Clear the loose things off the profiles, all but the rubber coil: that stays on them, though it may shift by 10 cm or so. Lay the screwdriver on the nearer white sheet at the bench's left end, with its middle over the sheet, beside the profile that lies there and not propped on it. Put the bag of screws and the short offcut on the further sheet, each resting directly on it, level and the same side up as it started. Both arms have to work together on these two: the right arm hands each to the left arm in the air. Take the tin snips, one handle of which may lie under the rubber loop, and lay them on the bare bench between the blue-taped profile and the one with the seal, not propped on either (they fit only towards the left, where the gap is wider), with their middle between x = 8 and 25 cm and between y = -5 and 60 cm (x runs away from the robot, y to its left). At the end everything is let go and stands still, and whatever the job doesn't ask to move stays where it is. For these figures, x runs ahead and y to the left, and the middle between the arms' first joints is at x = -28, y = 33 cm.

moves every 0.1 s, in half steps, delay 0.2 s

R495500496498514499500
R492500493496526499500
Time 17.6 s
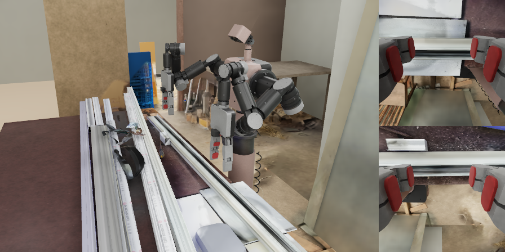C520 R463670798499600502467498594105e478616826 L530668598499600499466500594104e560615585

R486500487492548497500e500482532
R479500482490566499500e501478540
R472500484490580499500
R470500477489588496500
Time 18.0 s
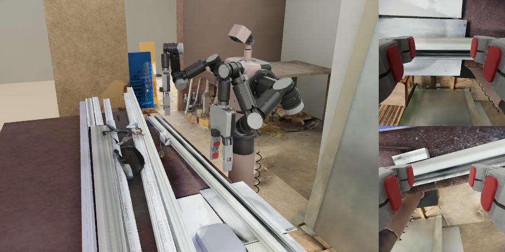C520 R460670795500600497502503600106e478615829 L530668598499600499466500594106e560615585

R471500475487588495500
R471500475486590497500e503504510
R471500473486590497500e504508508
R471500475486588497500
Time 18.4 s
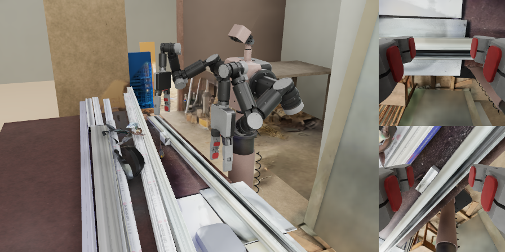C520 R453670790497599489559511580106e478615831 L530668598499600499466500594106e560615585

R469502473485588499500
R472502471485590499500
R472502469485590501500
R473502467484588503500
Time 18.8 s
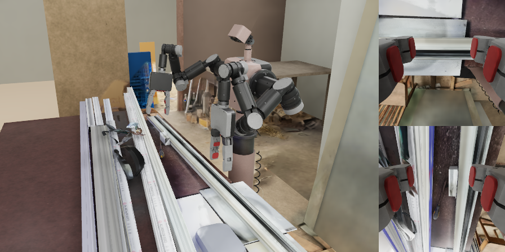C520 R445669785488598483597516521106e479618829 L530668598499600499466500594106e560615585

R473504467484588503500
R474504466486588504500
R474504464486588504500
R474504464485588506500
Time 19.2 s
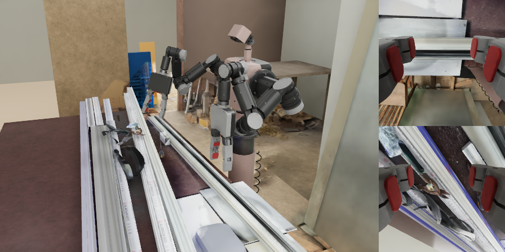C520 R437670780473595485586516451106e480624820 L530668598499600499466500594106e560615585

R474504464487588508500
R475504462487588508500
R475506462487588508500
R475506462487588508500
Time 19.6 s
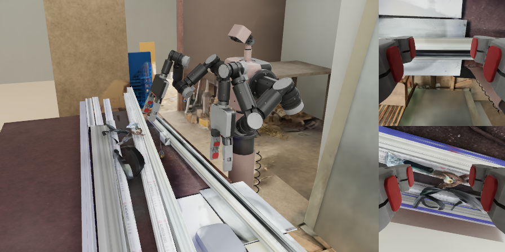C520 R431671773461592500524510403106e482625802 L530668598499600499466500594106e560615585

R475504462487588508500
R473502461487588508500
R476502464489580507500
R481504470492572506500
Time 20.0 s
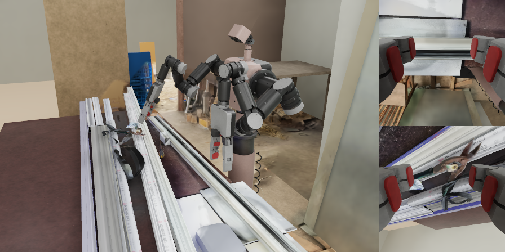C520 R425672766460590518456499410106e486618786 L530668598499600499466500594106e560615585

R488500479492550504500
R495496484495530502500e509426480
R498500493497514501500
R499496502
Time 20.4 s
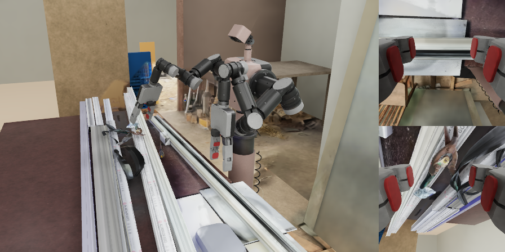C520 R421673761466590527425492435106e489605776 L530668598499600499466500594106e560615585

hold
R503502497
R503502497
hold
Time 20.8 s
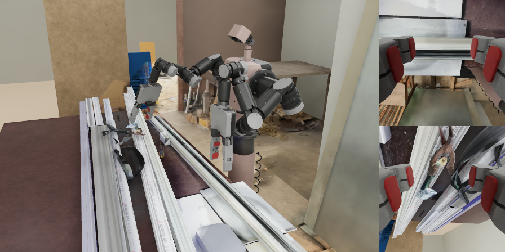C520 R421672761466590527424490436106e489601776 L530668598499600499466500594106e560615585

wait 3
R502518494499500497466
R505536487496500494466
R508552482494500492505
R507560479494500492500
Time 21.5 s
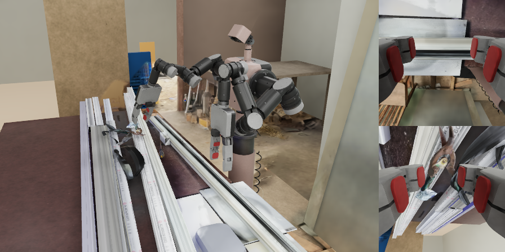C520 R421675760467591526424491436073e490601775 L530668598499600499466500594106e560615585

R505554485496500494496
R503546492497500497494e492512510
R501538498e489514513
R496532507
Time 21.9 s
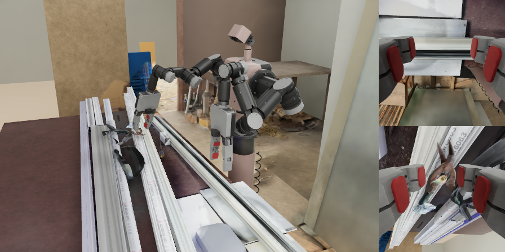C520 R423687756472593522424492436068e490603776 L530668598499600499466500594106e560615585

R495530509
R494528511
R490518511
R487510514e492496512
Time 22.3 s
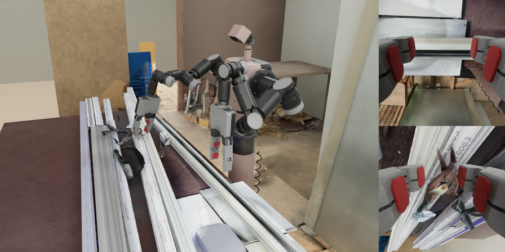C520 R422693757472593522424493435067e488607778 L530668598499600499466500594106e560615585

R492504510501500498492
R496502505500500500491
Re496504505
R500502500500500500493
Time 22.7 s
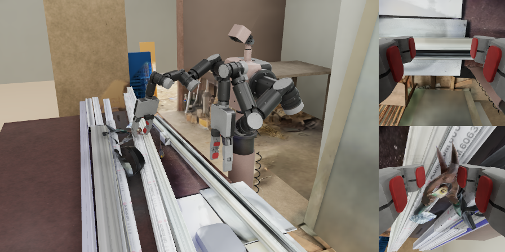C520 R420694759472593522424493435059e487607779 L530668598499600499466500594106e560615585

R499500502500502500494
hold
hold
hold
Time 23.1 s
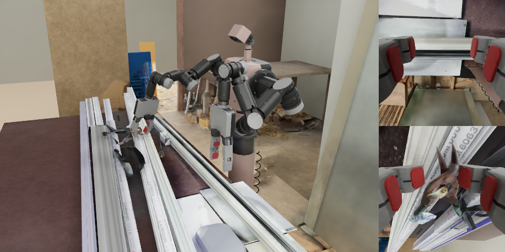C520 R420695759472593522424493436053e487607780 L530668598499600499466500594106e560615585

hold
hold
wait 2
R511500498500496500500
R522498497500490500500
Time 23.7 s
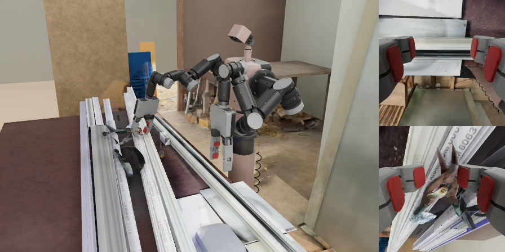C520 R420695759472593522424493436052e486609781 L530668598499600499466500594106e560615585

R527500495498488499500
R527500496498490499500
R527500496500490500500
R525500496500490500500
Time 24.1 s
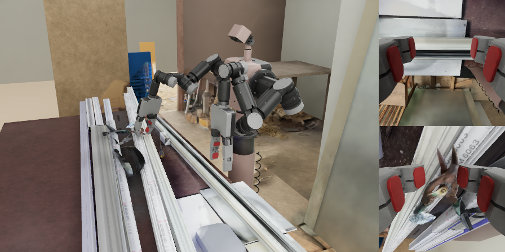C520 R425694758471594520428492431052e485615784 L530668598499600499466500594106e560615585

R514502496500496500517
R503502499500500500517
R500500500500500500516
R500500500500500500511
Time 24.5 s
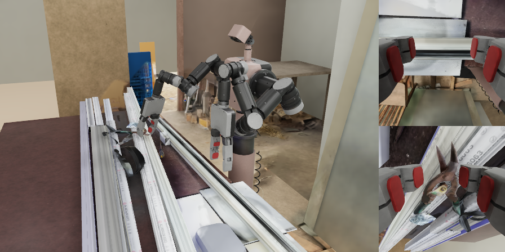C520 R428694758470594519431492428065e485619786 L530668598499600499466500594106e560615585

hold
hold
hold
hold
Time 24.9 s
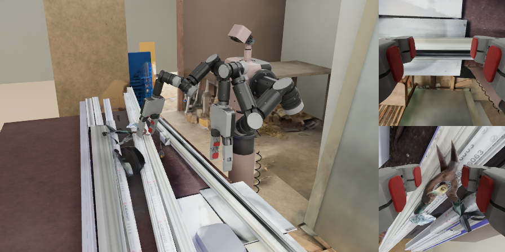C520 R428694758470594519431492428079e485619786 L530668598499600499466500594106e560615585

hold
hold
hold
hold
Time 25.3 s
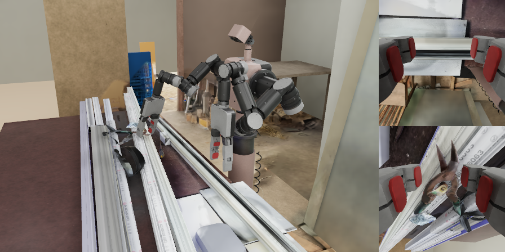C520 R428694758470594519431492428079e485619786 L530668598499600499466500594106e560615585

R494500506506500502521
R487500514509500505523
R483500518511500506507
R481502517513500506500
R478502520514500509500
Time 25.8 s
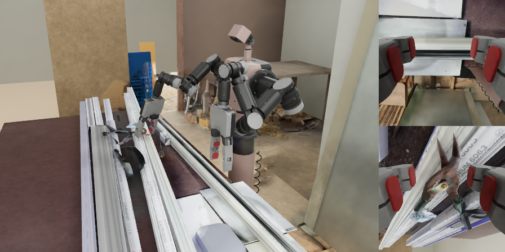C520 R426695761468592524431495428101e486618784 L530668598499600499466500594106e560615585

R474500525518502510500
R477500524518502508500e519492469
R478498522516500508500
R500500500500500500500
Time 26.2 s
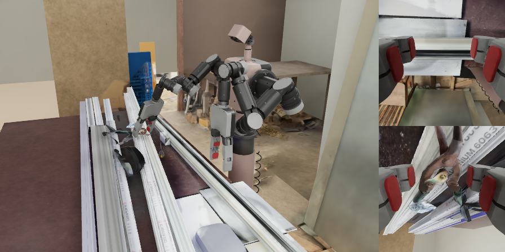C520 R423694763464588531431497428100e488616781 L530668598499600499466500594106e560615585

R500500500500500500500
R487504513505502504500
R495500509
hold
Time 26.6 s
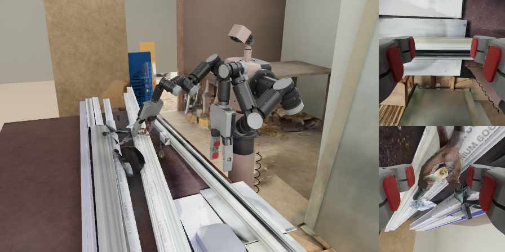C520 R421695766462585536430499429100e488616780 L530668598499600499466500594106e560615585

R500500500500500500463
R500502500500500500463
R500502500500500500489
hold
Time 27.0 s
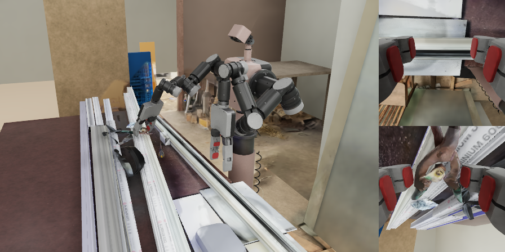C520 R421695766462585536430499429077e488616779 L530668598499600499466500594106e560615585

hold
Re506508494
R500500500500500500506e506508494
hold
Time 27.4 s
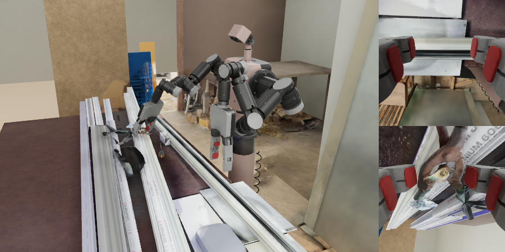C520 R421695766462585536430499429074e488616779 L530668598499600499466500594106e560615585

R501490503504498501500
R502476507508498503500
R522478503
R541484497
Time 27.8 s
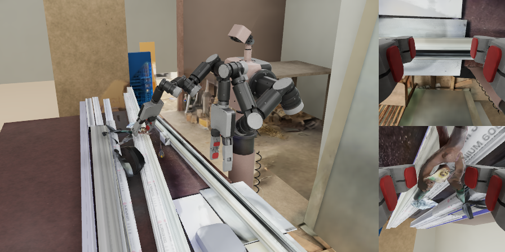C520 R421694766461584537430499428074e489617779 L530668598499600499466500594106e560615585

R544482496
R536472500
R523466501e511510493
R513466500e510502491
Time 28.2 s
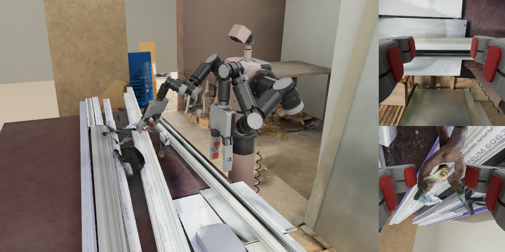C520 R429688766461584538431500428074e490619778 L530668598499600499466500594106e560615585

R508482501
R502496501
hold
hold
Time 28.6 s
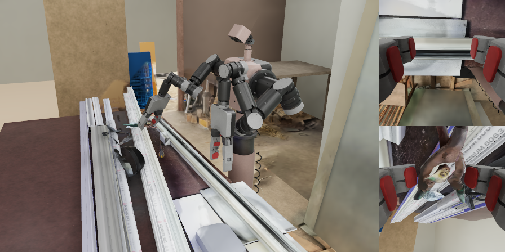C520 R431684766460583538431500428074e491620778 L530668598499600499466500594106e560615585

R510488495498494499500
R519476488498484499500
R522478472499472502500
R526482462499462502500
R530490451498452499500
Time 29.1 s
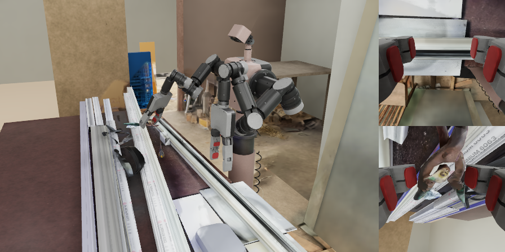C520 R434679763455583532440499420075e491623779 L530668598499600499466500594106e560615585

R530496443498444499500
R532500437500440500500
R532502437500440500500e514542513
R530500436498440499500e516542514
